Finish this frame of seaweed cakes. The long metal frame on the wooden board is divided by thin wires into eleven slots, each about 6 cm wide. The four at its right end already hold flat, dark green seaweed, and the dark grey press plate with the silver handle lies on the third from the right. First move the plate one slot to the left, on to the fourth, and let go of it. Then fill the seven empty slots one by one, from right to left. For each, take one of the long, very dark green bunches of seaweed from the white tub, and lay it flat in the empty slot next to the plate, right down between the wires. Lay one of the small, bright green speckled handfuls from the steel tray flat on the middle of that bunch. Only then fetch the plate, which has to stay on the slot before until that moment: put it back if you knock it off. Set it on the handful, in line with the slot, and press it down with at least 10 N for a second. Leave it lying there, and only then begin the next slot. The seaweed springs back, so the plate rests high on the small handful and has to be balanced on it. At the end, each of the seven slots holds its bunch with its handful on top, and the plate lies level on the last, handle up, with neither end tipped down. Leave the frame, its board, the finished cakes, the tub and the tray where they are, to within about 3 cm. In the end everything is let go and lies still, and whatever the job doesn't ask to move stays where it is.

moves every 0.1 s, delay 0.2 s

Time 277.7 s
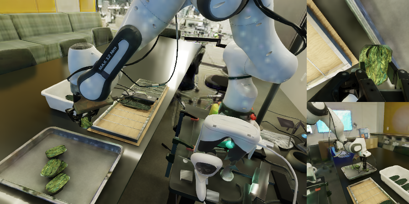C530 R441625405491599512424500435038e537488382

R521493539500489501490
R520493539500489501490
R520493539500489502490
R519493540500490502490
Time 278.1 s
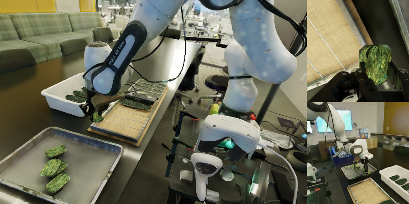C530 R450625417490599511431501428038e538483389

R519494540500490502490
R519493540500490502490
R518493540500490502490
R518493540500490502490
